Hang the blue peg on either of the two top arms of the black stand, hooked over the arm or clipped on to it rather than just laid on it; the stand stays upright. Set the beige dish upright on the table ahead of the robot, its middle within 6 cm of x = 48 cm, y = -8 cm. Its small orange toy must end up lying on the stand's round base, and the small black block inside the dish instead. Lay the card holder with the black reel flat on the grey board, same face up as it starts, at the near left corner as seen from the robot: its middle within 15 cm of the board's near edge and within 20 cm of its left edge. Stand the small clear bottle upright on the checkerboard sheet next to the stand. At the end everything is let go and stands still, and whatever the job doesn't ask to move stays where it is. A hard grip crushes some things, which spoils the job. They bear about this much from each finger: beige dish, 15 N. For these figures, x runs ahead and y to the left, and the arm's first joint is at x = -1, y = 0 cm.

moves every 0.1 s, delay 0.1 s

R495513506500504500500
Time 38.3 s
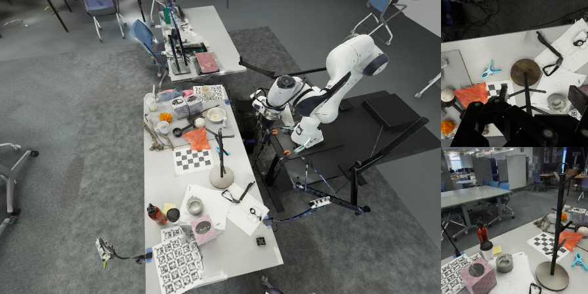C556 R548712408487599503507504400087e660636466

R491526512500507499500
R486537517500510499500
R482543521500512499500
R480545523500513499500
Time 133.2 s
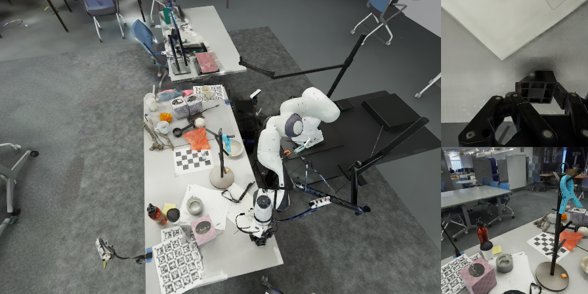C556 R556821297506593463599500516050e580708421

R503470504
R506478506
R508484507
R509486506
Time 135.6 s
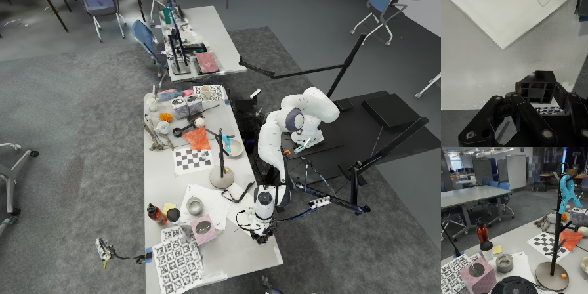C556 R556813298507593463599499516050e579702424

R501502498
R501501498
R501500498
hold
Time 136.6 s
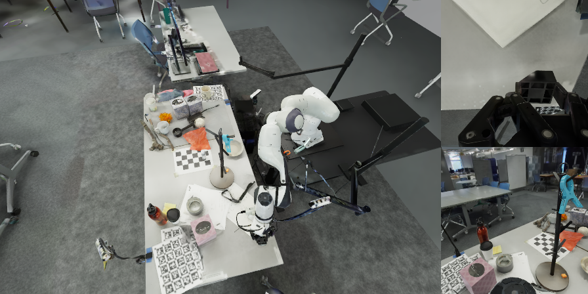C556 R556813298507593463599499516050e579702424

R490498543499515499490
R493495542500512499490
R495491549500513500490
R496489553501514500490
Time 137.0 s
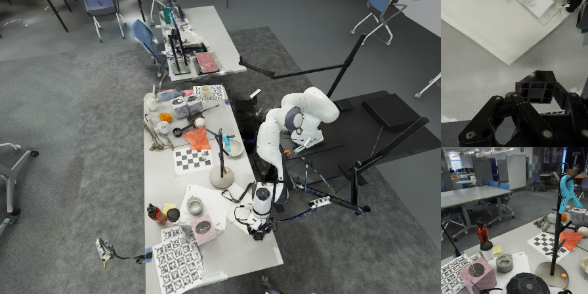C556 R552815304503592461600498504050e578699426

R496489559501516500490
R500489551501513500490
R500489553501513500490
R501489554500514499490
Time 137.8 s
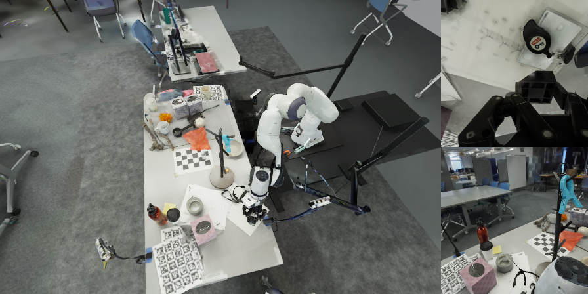C556 R545814327493592460597497475050e579684434

R501489557500516498490
R504490547500512499490
R505490548500513499490
R506490549500514499490
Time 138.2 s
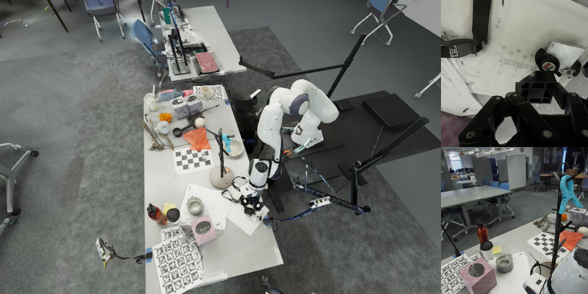C556 R541813340488591461592495462050e581678436

R505490553500516498490
R508490544501512498490
R507489546500513498490
R507490548500514498490
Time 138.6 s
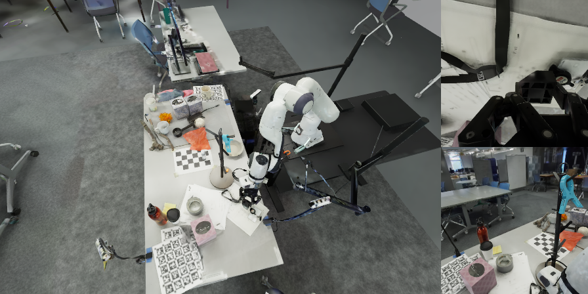C556 R538812351483591462586495449050e584673436

R506491553500516497490
R509492543500513497490
R509492544499514497490
R508492546499515497490
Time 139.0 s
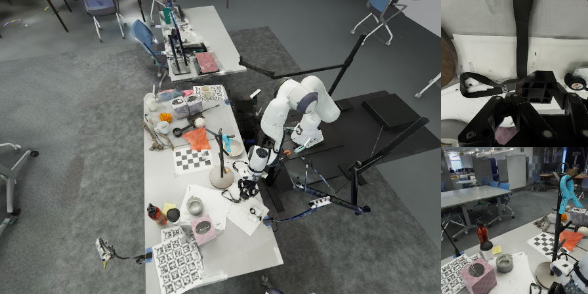C556 R535811363479591464579494438050e588668436

R507493551499517496490
R510493541500513496490
R510493543500514497490
R509493545500516497490
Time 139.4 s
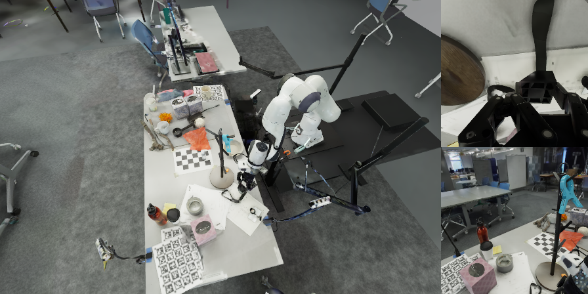C556 R533811375475591467569493428050e590666436

R509494549501518498490
R510494552501519497490
R510494553501520497490
R510494552501519497490
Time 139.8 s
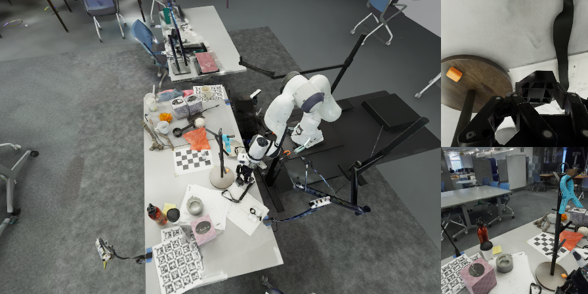C556 R530810388470591473556494417050e594663435

R509494553501520498490
R510495554500520498490
R511495552500519498490e511486510
R511496552500519497490e509486512
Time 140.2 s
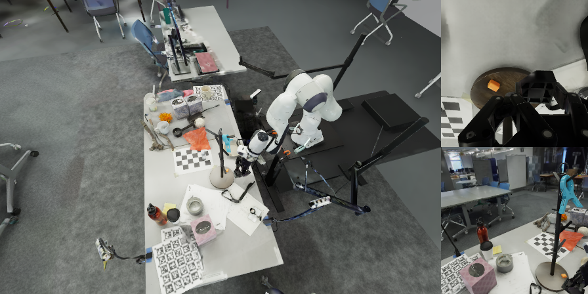C556 R527809402465592481539495408050e596661435

R511496553501519497490
R509495553501517497490
R509495553501518498490
R510496552501519497490
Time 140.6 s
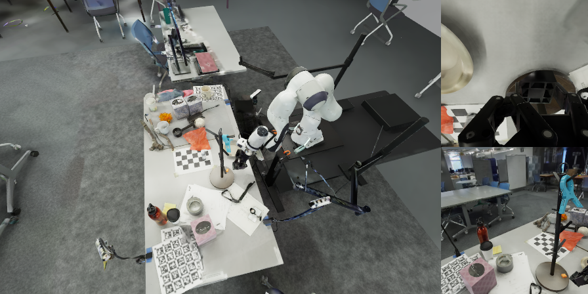C556 R524808417462592489521497402050e597659436

R511497550500519497490
R512498549500520497490
R512498550500520497490
R511499550501520497490
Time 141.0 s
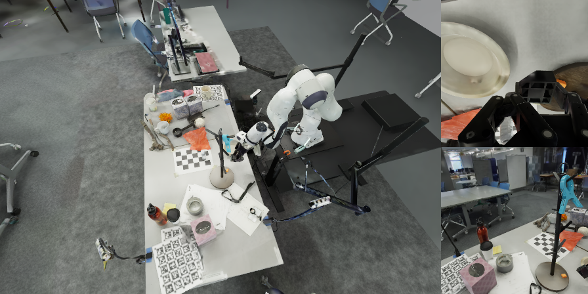C556 R522807432460592497502498400050e597658438

R511499550501520496490
R511500550501520496490
R512500547500519496490
R512507545500519496490
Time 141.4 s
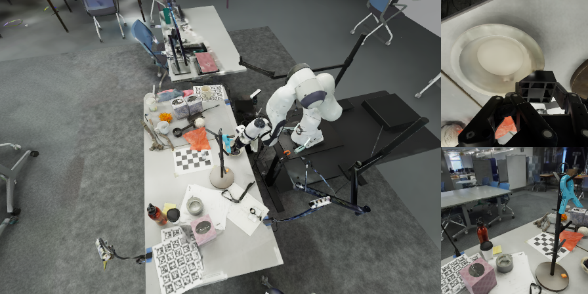C556 R519806446460591506483499401050e597658439

R513514542500518496490
R514515531500514496490
R514524522500509496490
R513529515500505496490
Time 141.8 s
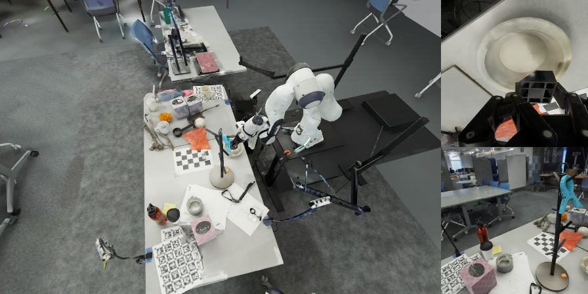C556 R519807457461591512469500405050e596659439

R511532511499503497490
R509527507499502498490
R508525504499502498490
R508523502498502498490
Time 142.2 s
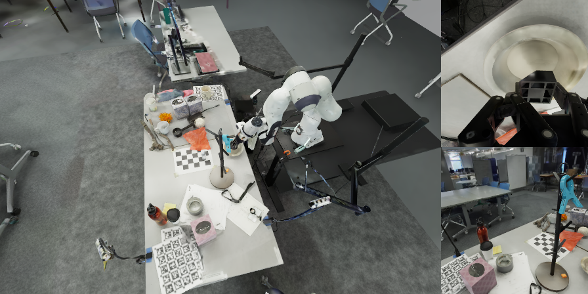C556 R520813460463592514466501406050e592662438

R507521500498502498490
R507520501
R508520502
R508520502
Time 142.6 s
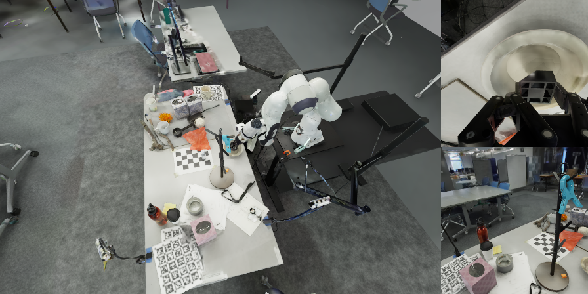C556 R520816459463592515466501406050e590665437

R509520502
R509517502
R509514502
R509511501
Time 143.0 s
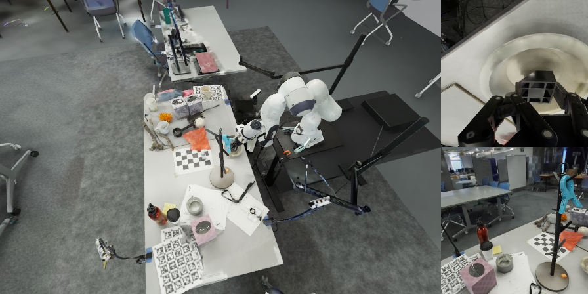C556 R520819460463592515466502406050e588668437

R509509501
R507507502
R505505502
R504502501
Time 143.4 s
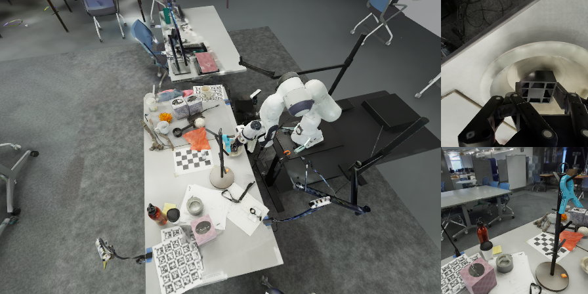C556 R521821460464592514465501406050e587669437

R503500499
R502499499
R502499499
R502499499
R502499500
R502499500
R502499500
R502499500
R502499500
R502499500
R501499499
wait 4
R501499500500499500514
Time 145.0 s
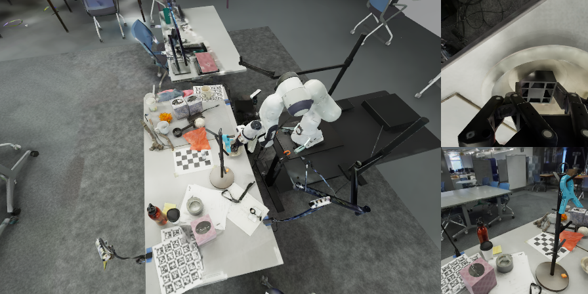C556 R522822460465593513465500406050e586669438

R501499500500500500512
R500499501500500500512
R500499501500500500506
R499498501
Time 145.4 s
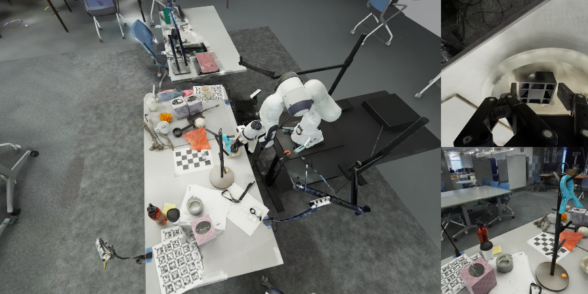C556 R522822460465593513465500406062e586669438

R498498501
R499499501
R499499501
hold
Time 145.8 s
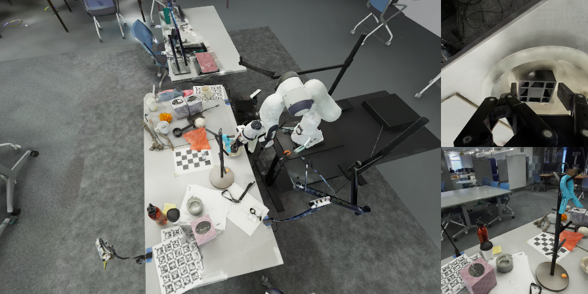C556 R522822460465593513465500406062e587669438

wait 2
R507483496
R515466492
R519463478498502497500
R523467465495505495500
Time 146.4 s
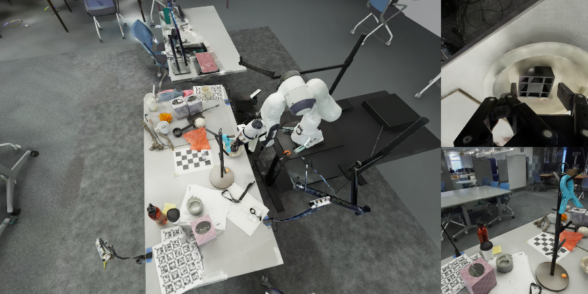C556 R523818459464592513465500406062e589666438

R521475459492507493500
R518484457491510493500
R516492455490511492500
R514497453490512492500
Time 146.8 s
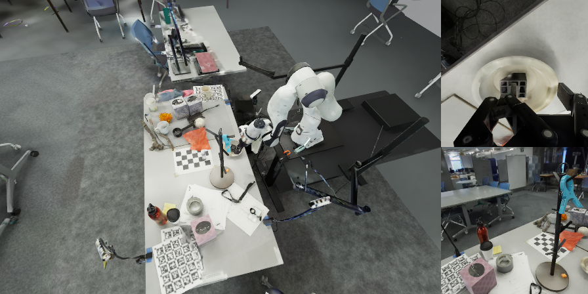C556 R528811447470595509461496408062e598656440

R509499465492510494500
R505500465492510494500
R503501463492511493500
R504501456491512492500
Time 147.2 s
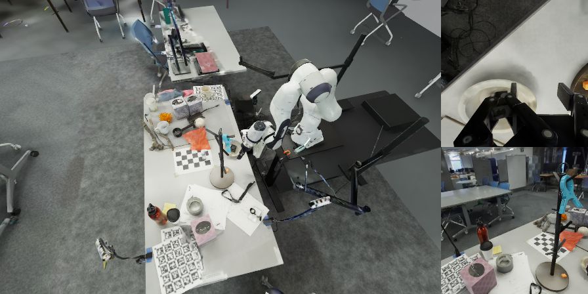C556 R533810435476597503454492412062e601653442

R501501464493510494500
R501501462492510494500
R503501459492511493500
R505502453491512492500
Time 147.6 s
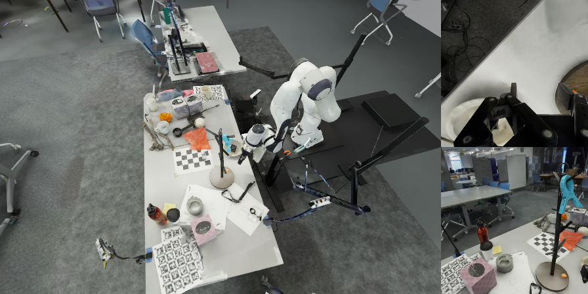C556 R535809424482598498447488416062e601652445

R502501462492510493500
R503501460492510493490
R503501458492510492490
R505501452492511492493
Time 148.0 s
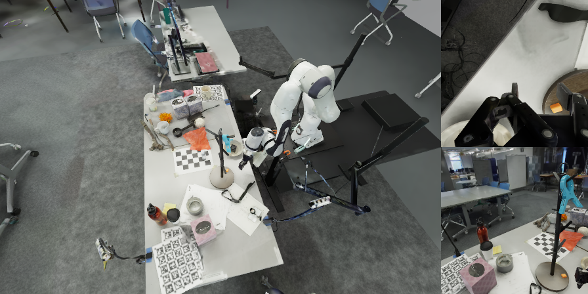C556 R537809413487599491441485421055e600652446

R503502460493509493500
R503503457495509492500
R504504455496509492500
R504504449496509491500
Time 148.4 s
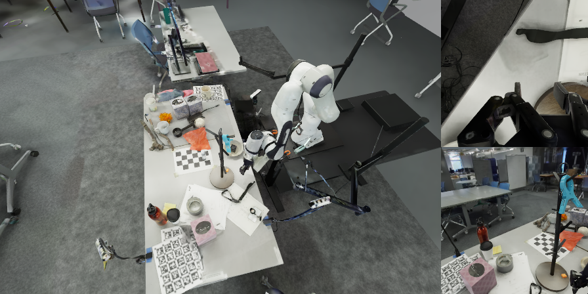C556 R539807402491599487436484425052e600652445

R503506456497508492500
R505507453497508492500
R505508451497508492500
R506507445497509491500
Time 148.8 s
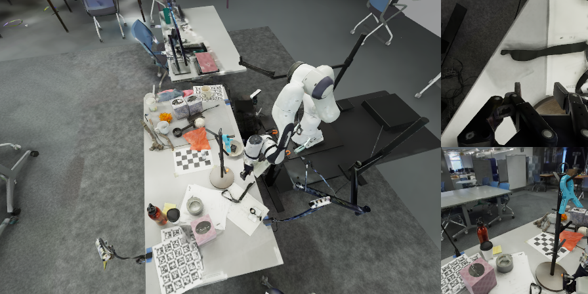C556 R541805391496599485431486428052e601653443

R504508453497508492500
R504507451497508492500
R505507450497508491500
R506506445497509490500
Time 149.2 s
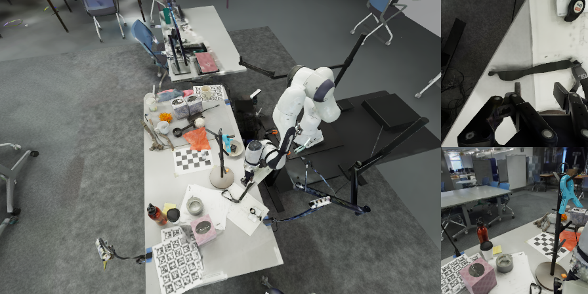C556 R542804380500599484428489432052e601655439

R505507453498507492500
R505507450498507492500
R506507448498508491500
R506507446497509490500
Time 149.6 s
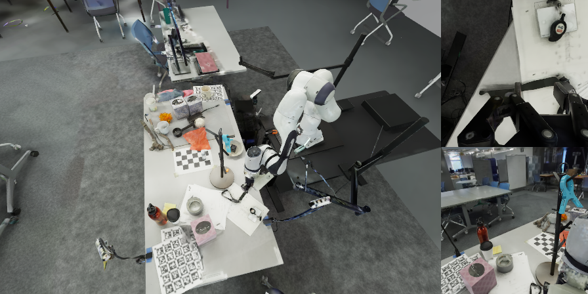C556 R544803369505598483425492435052e600657436

R505507452497508491500
R505508456497507492500
R505509460498507492500
R505509463498507493500
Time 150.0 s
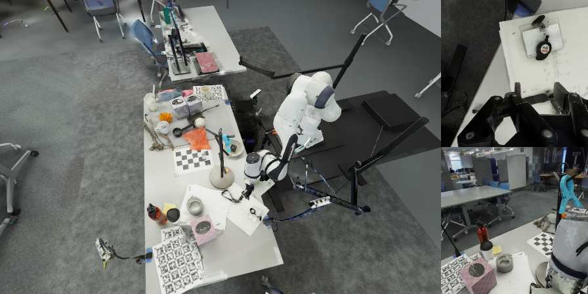C556 R545802358509598481422495438052e600659432

R505509465498506493500
R505509469498506493500
R504509473498505494500
R504509475498505494500
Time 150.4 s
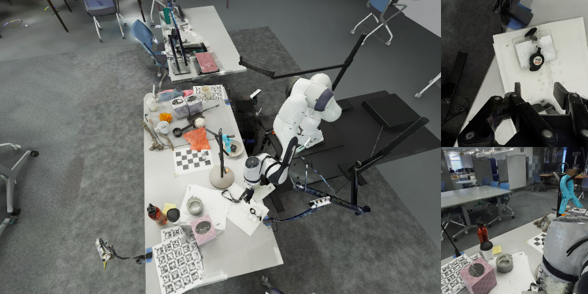C556 R546801352511597480420497440052e599661430

R504509476498505494500
R505509476498505494500
R505509476498505494500
R505509479498505495500
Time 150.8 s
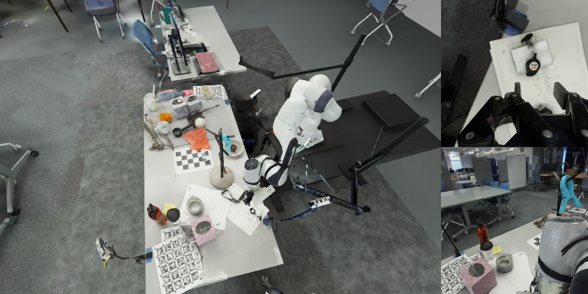C556 R546801349512597479420497441052e598662429

R505510482499504495500
R505510485499504495500
R504510486499504495500
R504510487499504496500
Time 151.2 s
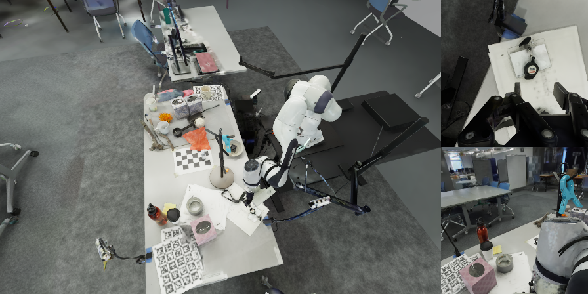C556 R546801347513597479419498441052e598663428

R504510487499504496500
R503509488499503496500
R502507491499502497500
R500503495
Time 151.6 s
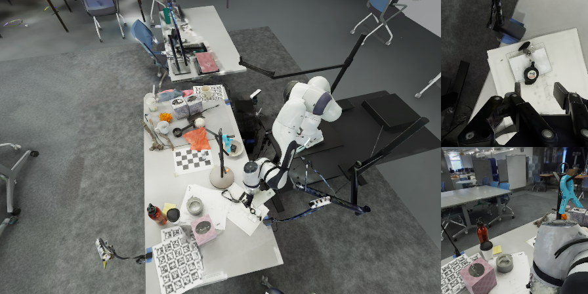C556 R547803344515596478418500443052e597665427

hold
R500498501
R500497502
R501497502
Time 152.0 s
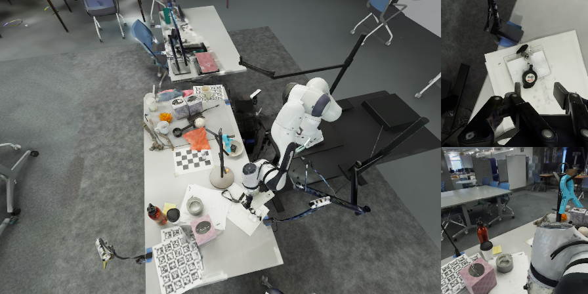C556 R547804343516596477417501444052e596667426

R501498503
R501498503
R501498503
R501498503
R501498503
R501498503
R501498503
R502498502
R502499502
R502499502
R502500502
hold
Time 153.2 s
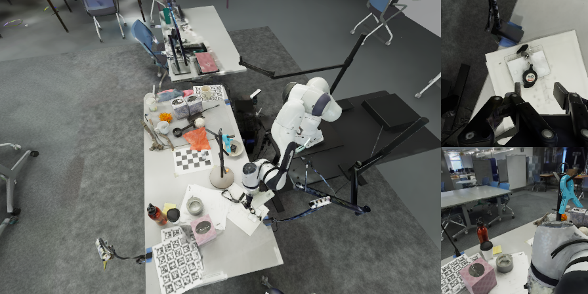C556 R547803343516596477417501444052e597666427

hold
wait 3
R501513496
R503525492500498501500
R505534489
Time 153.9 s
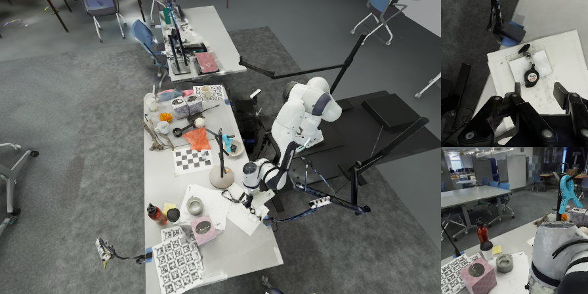C556 R548803344517596478417501444052e596666427

R504542487
R501543485
R499541484499498502500
R495533484499498502500
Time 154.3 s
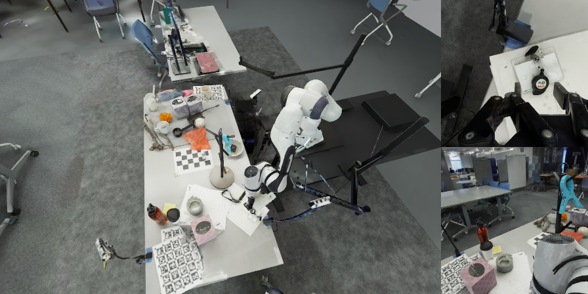C556 R552812343518596478417502444052e595670424

R493526485499498503500
R492521486499498503500
R492519487499498503500
R493516488499498503500
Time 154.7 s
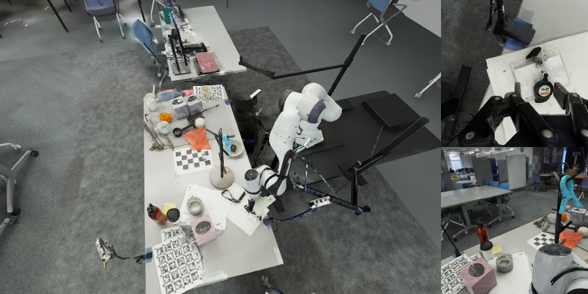C556 R552817342518596478417502444052e593674422

R492514489499498503500
R493512490499498503500
R493510490499498503500
R493510491499498502460
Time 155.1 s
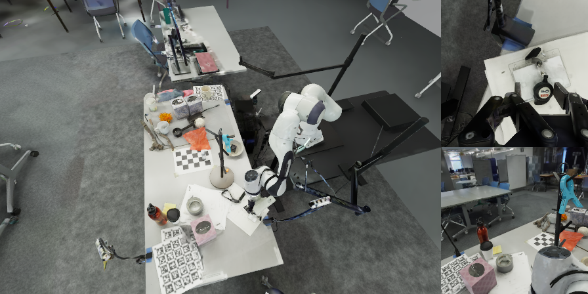C556 R552819341517596478417502444052e593675422

R493510491500498502460
R494510492500498502460
R496509495500498502460
R499509499501499501470
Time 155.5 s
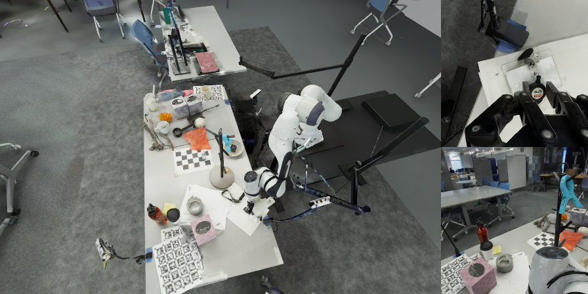C556 R550819339516596477418500443025e592676421

R501509503501499500479
R502509505502499500488
R504510506
R505510506
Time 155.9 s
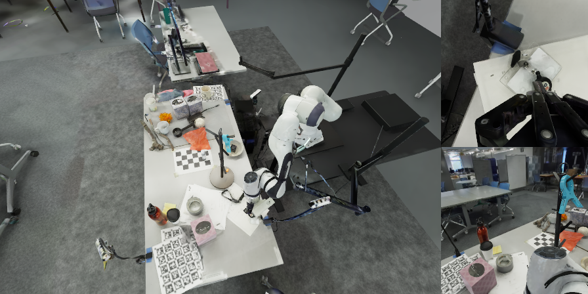C556 R549818337515596476418498442000e592677420

R504510506
R504510507
R505510507
R505510507
R504510507
R505510507
R505510507
R505510507
R505500507
R505490507
R505480507
R505471507
R505472507
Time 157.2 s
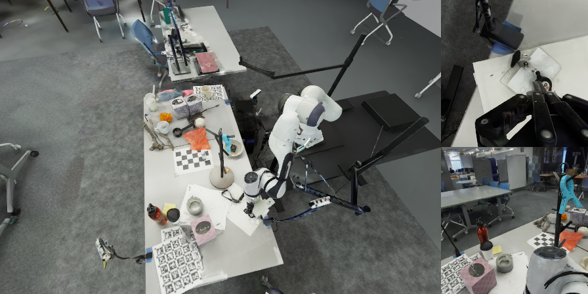C556 R549818337515596476419498442000e593677420

R504474509
R504479510
R505483512502501498500
R505486512502501498500
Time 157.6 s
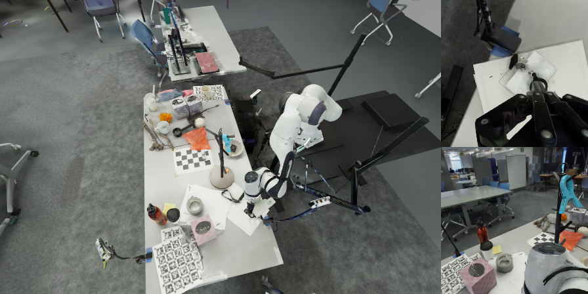C556 R549815336515596476419498441000e594675421

R506486512502501498500
R505486511
R504488508
R503492505
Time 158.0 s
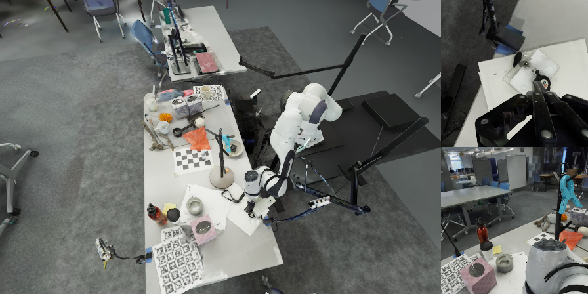C556 R550812338516596478419499441000e595673421

R502496503
hold
R500503499
R499503497
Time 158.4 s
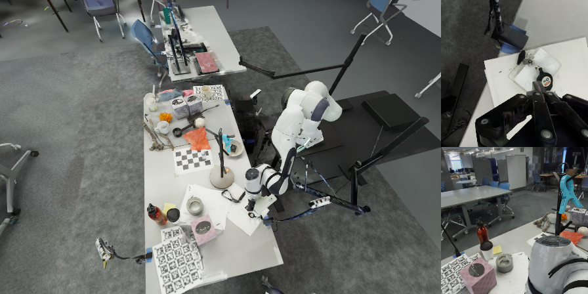C556 R551810340516596478419500441000e596671423

R499503496
R499502495
R499502495
R499502496
R498502496
R498503496
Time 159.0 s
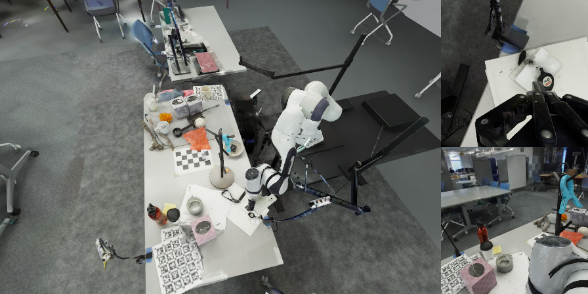C556 R551810340516596478419501442000e596671423

R497503497
R497502496
R497501497
R498500497
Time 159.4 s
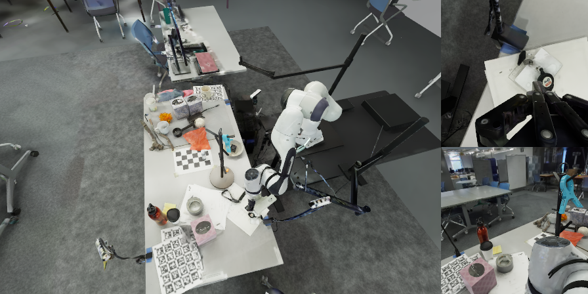C556 R551811340517596478419501442000e595671423

R499500498
hold
hold
hold
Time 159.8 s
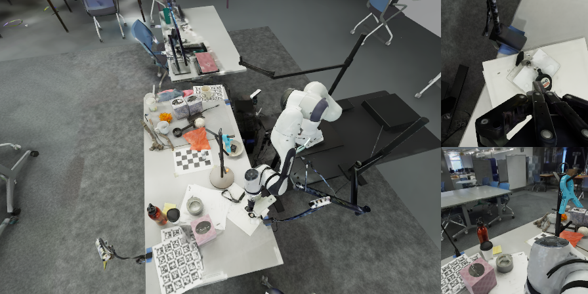C556 R550811339516596478419500442000e595672423

hold
R496495506500493499540
R492490511500486497540
R489486513499480496540
R487483514499476495540
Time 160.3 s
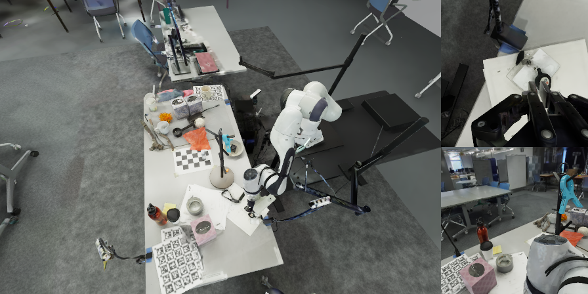C556 R550810340518596478422501438016e594672423

R488484507500474498532
R491486498501473501522
R495491492501476502514
R499496489502481502505
